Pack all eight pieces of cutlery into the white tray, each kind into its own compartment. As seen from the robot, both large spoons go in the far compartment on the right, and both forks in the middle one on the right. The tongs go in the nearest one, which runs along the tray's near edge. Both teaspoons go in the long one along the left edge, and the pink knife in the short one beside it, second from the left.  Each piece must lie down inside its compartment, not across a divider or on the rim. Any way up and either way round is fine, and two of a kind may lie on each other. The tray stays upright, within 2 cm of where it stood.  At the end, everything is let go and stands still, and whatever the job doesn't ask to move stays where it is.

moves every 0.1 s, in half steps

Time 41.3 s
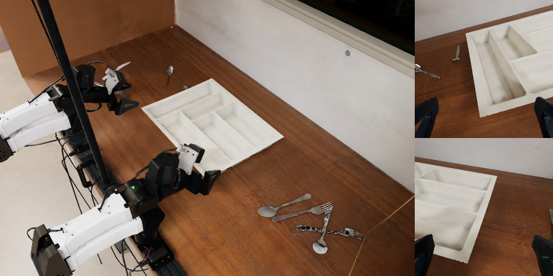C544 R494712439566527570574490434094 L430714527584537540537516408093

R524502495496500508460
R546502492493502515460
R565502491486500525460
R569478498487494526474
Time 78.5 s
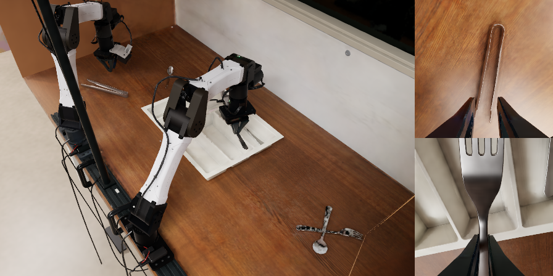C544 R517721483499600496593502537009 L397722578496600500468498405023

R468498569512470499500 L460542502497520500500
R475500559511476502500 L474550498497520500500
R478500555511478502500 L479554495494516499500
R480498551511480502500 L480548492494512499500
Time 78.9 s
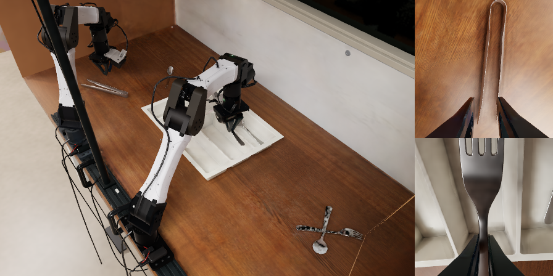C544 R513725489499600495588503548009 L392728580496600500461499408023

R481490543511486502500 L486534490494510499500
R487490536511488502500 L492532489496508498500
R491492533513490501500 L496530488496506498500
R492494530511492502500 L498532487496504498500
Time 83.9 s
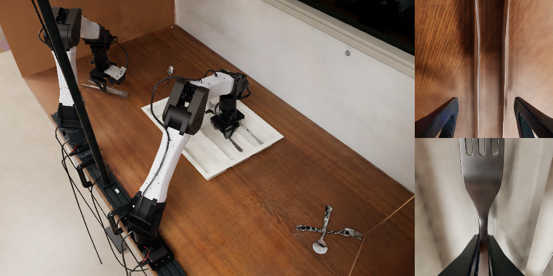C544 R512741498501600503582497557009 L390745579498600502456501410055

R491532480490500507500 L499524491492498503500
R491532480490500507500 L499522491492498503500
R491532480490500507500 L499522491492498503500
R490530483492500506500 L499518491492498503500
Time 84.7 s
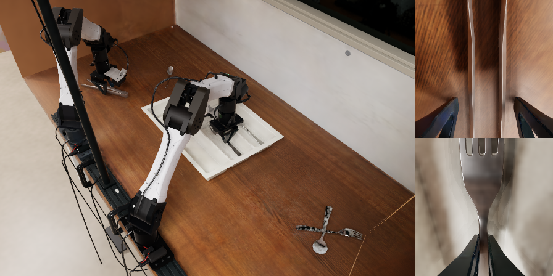C544 R511744496499600499582501557009 L390747578498600499456498410055

R499506498
hold
hold
hold
R501500502500500500514 L500502500500500500495
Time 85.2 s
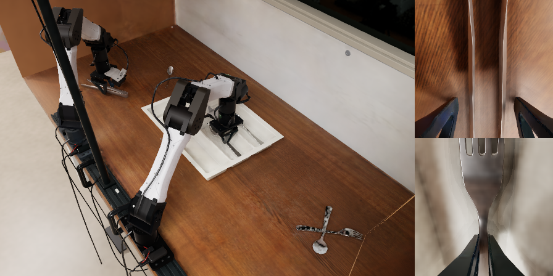C544 R511745495498600499582502557012 L390747578498600499457498410054

R501500502500500500511 L500502500500500500495
R501500502500500500505 L499502498498500501491
L499502498498500501491
L500502500500500500491
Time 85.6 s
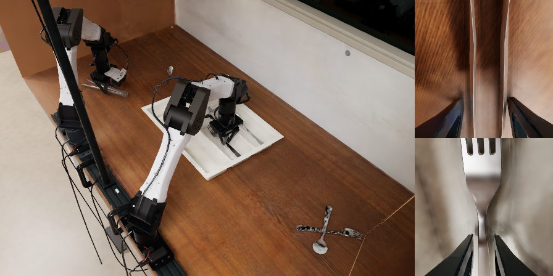C544 R510745495498600499582502557020 L390748578497600499457498410043

L500502500500500500491
L499502498500500500491
R501496502 L500502497498500501491
R501496502 L499502496498500501491
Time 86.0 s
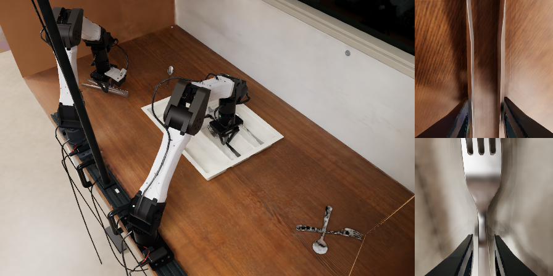C544 R510745495498600499582502557020 L390748579497600500457499410030

R502496503 L500502497500500500491
R502496503 L500502497500500500491
R502496503 L499502496497500500491
R502496503 L498502494497500500491
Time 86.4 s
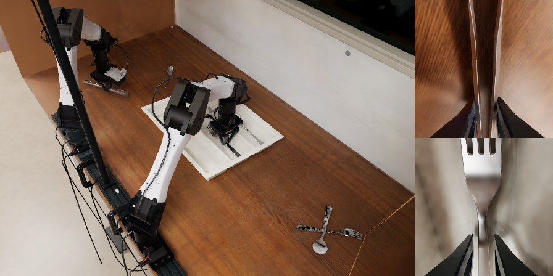C544 R510745495498600499582502557020 L390748579497600500457499410018

R502496503 L499502496497500500491
R502496503 L501502494497500500492
R502498503 L501502494497500500494
L501502494497500500494
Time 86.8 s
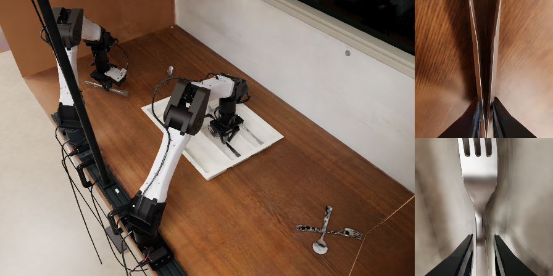C544 R511745496499600499582502557020 L390748579497600500457499410013

L501502494497500500495
L499502496497500500506
L499502496
L501502494
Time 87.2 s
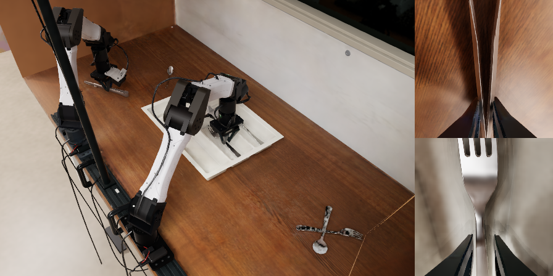C544 R511745496499600499582502557020 L390748579497600500457499410013

L502502496
L502502496
L499502496
hold
L500500497
L502502496
R500474500 L502478496
R500450500 L500452497
R501420502 L505416507504502499500
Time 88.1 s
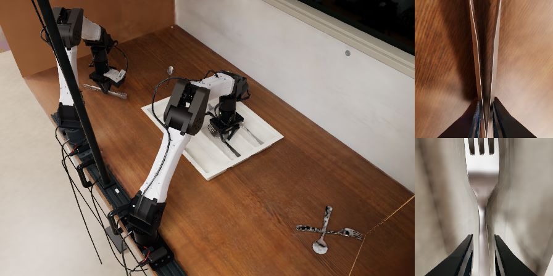C544 R510741495498600497582504557020 L389746573496599490457489410013

R502402503505502497500 L514382530518504497500
R512394496508508494500 L528362529525506494500
R521390488510512493500 L540356518528508495500
R531400471510516493500 L556376500525510494500
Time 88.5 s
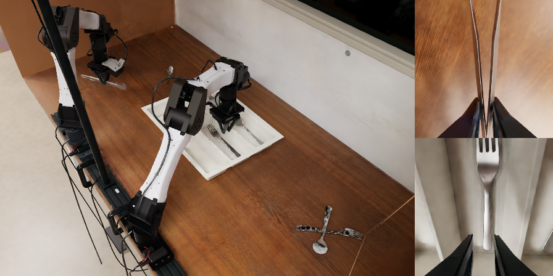C544 R511729494497600496582505557020 L392731571495599489455488412013

R546408458510520490500 L562398491525508494500
R547424455509520491500 L556418490523506494500
R548434449509520491500 L557428484523504494500
R548442444509520491500 L562432476520506493500
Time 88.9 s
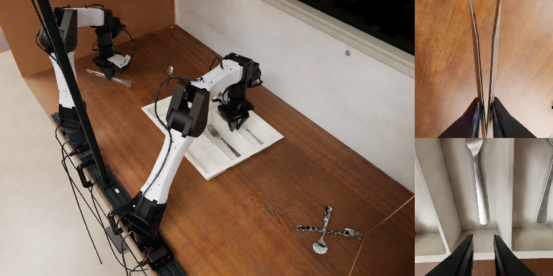C544 R518722488498600499587502550020 L400724565494599491450489414013

R543448443507518493500 L559438476520506493500
R542460434504520495500 L560446470519504492500
R540472432502520496500 L562454463517504493500
R537478437502518496500 L557460460515504494500
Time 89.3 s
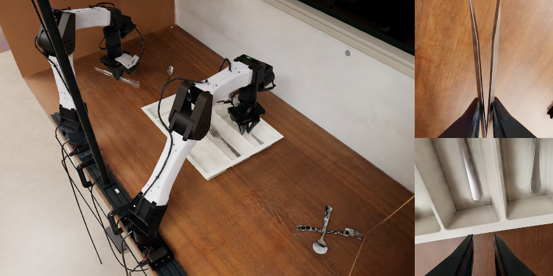C544 R526719479499600500592501540020 L410719558494600494445492417013

R540476435502520496500 L555466454513504494500
R540476432503520493500 L558470450513504494500
R537476437503518493500 L554472455511504492500
R537476435501520494500 L555474454511504492500
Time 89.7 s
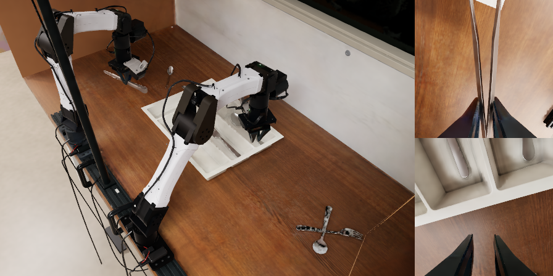C544 R533719470500600501595500530020 L419719549493600495441492420013

R540476432502520496500 L558474450511504492500
R536478436501520494500 L554474452510504490500
R539478434503520493500 L556474451510504490500
R539478434503522493500 L558474450510504490500
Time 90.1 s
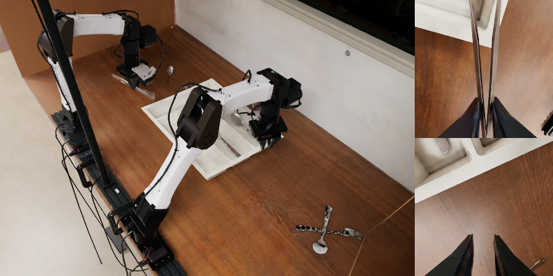C544 R541719461501600501598499520020 L428719540492600496436492423013

R534476437503520493500 L555474454509506489500
R537476435504522495500 L558474454509504489500
R540476435505522494500 L564474452509504489500
R537476442504520492500 L565474457508504490500
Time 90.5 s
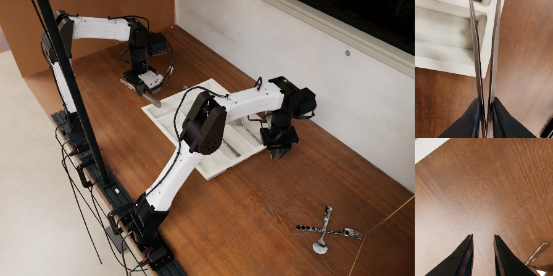C544 R547719450501600501600499509020 L435719530491600498432492427013

R540476442504522492500 L570474460506504488500
R545476442504522492500 L575474457508506487500
R544478447506520491500 L572472459507506485500
R546486443505522494500 L573472458505504487500
